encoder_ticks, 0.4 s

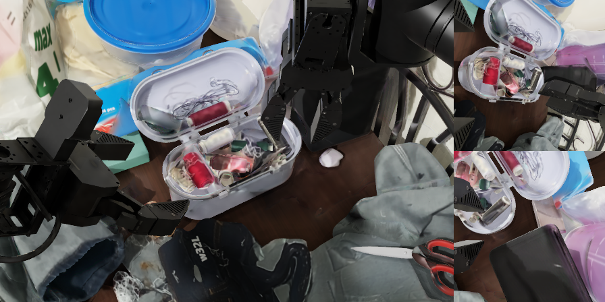R joints -72 -22 59 -50 -144 43 -82, 592 -148 100, 10 4 -99, -37 -93 -7, 42. L joints -92 41 -114 -80 74 10 -27, 572 38 98, 27 -71 -64, -93 -36 0, 108. Camera 95 123 782, 57 -20 -79, -32 -95 0
1232,1801,2715,1482,412,2541,1116,42,1002,2512,748,1135,2893,2159,1744,108

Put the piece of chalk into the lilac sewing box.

1095,1817,2870,1680,581,2915,1439,44,1002,2512,748,1135,2893,2159,1744,108
